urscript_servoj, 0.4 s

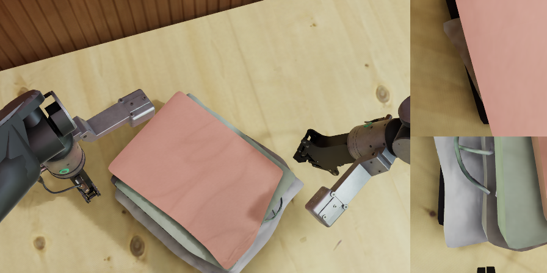R joints -74 117 37 -112 6 -1 21, 373 -169 57, 27 45 -85, 73 48 49, 0. L joints -96 38 123 -87 -54 54 -43, 423 196 56, -9 -2 -100, -94 -34 9, 0. Camera 143 71 1060, 30 -9 -95, -28 -96 0
servoj([-1.2969, 2.0352, 0.6438, -1.9611, 0.0977, -0.0126, 0.3596]) # right
rq_move(255) # right
servoj([-1.6755, 0.6548, 2.1396, -1.5169, -0.9430, 0.9349, -0.7452]) # left
rq_move(255) # left

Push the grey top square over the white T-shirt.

servoj([-1.2180, 2.0224, 0.6811, -1.6865, 0.3857, -0.3837, 0.6602]) # right
servoj([-1.8020, 0.7655, 2.1939, -1.5401, -0.8743, 0.7997, -0.9244]) # left
